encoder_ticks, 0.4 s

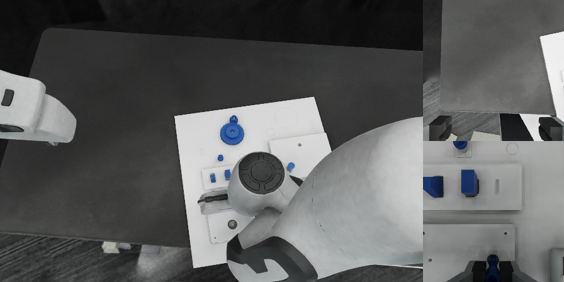R joints 34 16 1 -161 -10 177 80, 284 -30 43, 0 0 -100, 18 -98 0, 11. L joints 6 -37 9 -156 7 121 57, 329 344 325, 1 1 -100, -3 -100 -1, 78. Camera 150 41 807, 35 1 -94, 3 -100 0
2433,2232,2065,221,1940,4060,2954,11,2121,1628,2147,267,2124,3420,2700,78

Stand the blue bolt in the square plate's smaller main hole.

2437,2249,2059,225,1938,4073,2955,0,2121,1628,2147,267,2124,3420,2700,78
